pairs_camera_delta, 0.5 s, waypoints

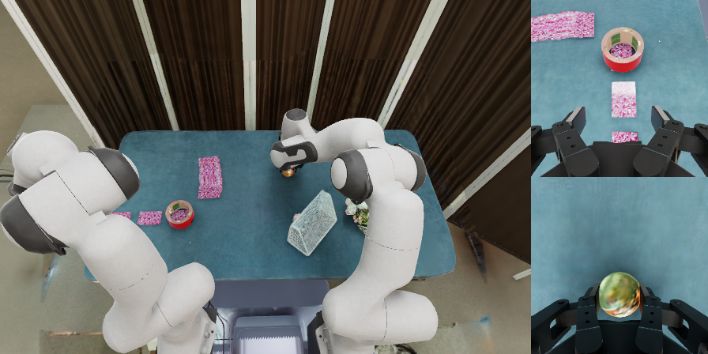R 96 -29 1341, -2 55 83, 100 -1 4, 40. L -509 58 1097, 51 46 73, 4 84 -55, 72. Camera 1131, 3 -55 -83

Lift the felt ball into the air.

R: position x=-21 y=-32 z=-57 rotation rx=+0.1 ry=-1.6 rz=+0.8 grip=-40 | L: position x=+0 y=+0 z=+0
